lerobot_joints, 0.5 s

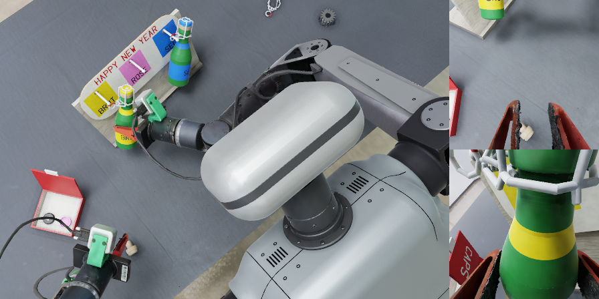R joints 3 167 -67 71 69 -72, 458 104 133, 80 52 -29, 32 -79 -52, 52. L joints -16 83 -26 29 31 -7, 253 267 192, 40 -59 -71, -83 -56 0, 22. Camera 90 121 1064, 18 -15 -97, -64 -76 0
{"right_j1.pos": 2.8, "right_j2.pos": 167.1, "right_j3.pos": -67.5, "right_j4.pos": 71.1, "right_j5.pos": 68.5, "right_j6.pos": -71.6, "right_grip.pos": 61, "left_j1.pos": -16.2, "left_j2.pos": 83.0, "left_j3.pos": -26.3, "left_j4.pos": 28.8, "left_j5.pos": 31.0, "left_j6.pos": -7.5, "left_grip.pos": 26}

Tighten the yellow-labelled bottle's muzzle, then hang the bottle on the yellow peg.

{"right_j1.pos": 3.3, "right_j2.pos": 167.3, "right_j3.pos": -68.6, "right_j4.pos": 71.4, "right_j5.pos": 67.5, "right_j6.pos": -71.3, "right_grip.pos": 12, "left_j1.pos": -16.2, "left_j2.pos": 83.0, "left_j3.pos": -26.3, "left_j4.pos": 28.7, "left_j5.pos": 31.0, "left_j6.pos": -7.5, "left_grip.pos": 26}
